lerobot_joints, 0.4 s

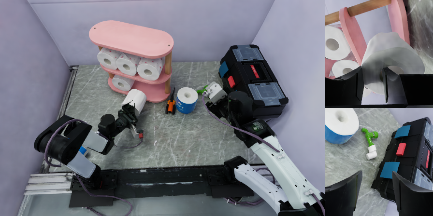R joints 21 42 43 -28 13 -36, 271 -260 230, 89 11 -44, 38 -70 60, 55. L joints -25 92 10 70 17 106, 331 132 124, 74 -66 -15, 4 26 -96, 28. Camera -155 12 860, 53 -3 -85, -4 -100 1
{"right_j1.pos": 21.0, "right_j2.pos": 42.3, "right_j3.pos": 42.8, "right_j4.pos": -28.4, "right_j5.pos": 13.1, "right_j6.pos": -36.2, "right_grip.pos": 63, "left_j1.pos": -25.4, "left_j2.pos": 92.0, "left_j3.pos": 10.4, "left_j4.pos": 70.3, "left_j5.pos": 16.5, "left_j6.pos": 105.6, "left_grip.pos": 32}

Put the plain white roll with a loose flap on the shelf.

{"right_j1.pos": 21.0, "right_j2.pos": 42.3, "right_j3.pos": 42.8, "right_j4.pos": -28.4, "right_j5.pos": 13.1, "right_j6.pos": -36.2, "right_grip.pos": 63, "left_j1.pos": -25.0, "left_j2.pos": 91.8, "left_j3.pos": 10.5, "left_j4.pos": 71.2, "left_j5.pos": 16.8, "left_j6.pos": 105.8, "left_grip.pos": 0}
